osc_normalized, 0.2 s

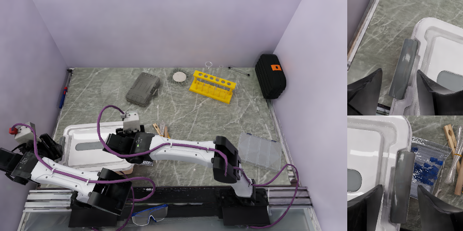R 194 154 169, 73 21 -66, 21 -97 -7, 50. L 157 451 188, 80 18 -57, 34 -92 20, 50. Camera -166 9 965, 52 -3 -86, -2 -100 2

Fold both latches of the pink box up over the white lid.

[-0.001, -0.012, 0.032, -0.025, 0.009, 0.003, -0.09, 0.002, -0.004, 0.014, 0.002, -0.004, -0.001, -0.10]
